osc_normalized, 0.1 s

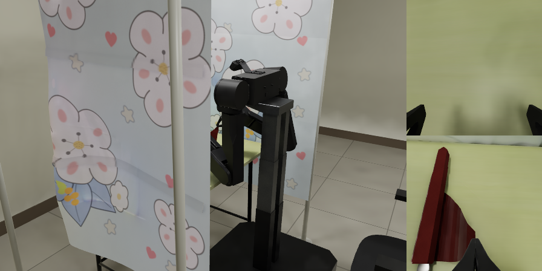R 295 -140 161, 80 4 -60, 6 -100 2, 0. L 383 158 83, 64 21 -74, 5 -97 -23, 99. Camera -757 1456 795, 55 -76 -34, -81 -59 0

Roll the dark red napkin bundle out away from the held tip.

[0.001, 0.004, 0.001, -0.009, -0.001, 0.012, 1.00, 0.000, 0.000, 0.000, 0.000, 0.000, 0.000, -0.98]
